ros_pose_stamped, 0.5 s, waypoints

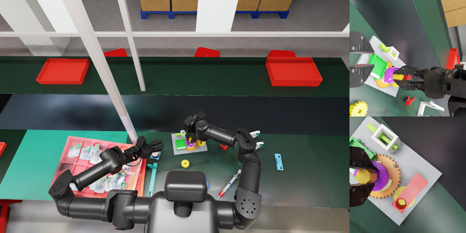R 494 -54 89, 0 1 -100, -66 -75 -1, 25. L 421 137 174, 55 -65 -53, -77 -64 0, 19. Camera -89 12 1319, 53 3 -85, 3 -100 -2
right_pose: {position: {x: 0.4940, y: -0.0544, z: 0.0889}, orientation: {x: -0.935, y: 0.355, z: 0.001, w: 0.004}}
right_gripper: {position: 0.0250}
left_pose: {position: {x: 0.4213, y: 0.1369, z: 0.1740}, orientation: {x: 0.792, y: -0.371, z: 0.440, w: 0.204}}
left_gripper: {position: 0.0193}

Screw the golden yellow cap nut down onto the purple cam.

right_pose: {position: {x: 0.4940, y: -0.0551, z: 0.0877}, orientation: {x: -0.887, y: 0.462, z: -0.001, w: 0.001}}
right_gripper: {position: 0.0000}
left_gripper: {position: 0.0196}
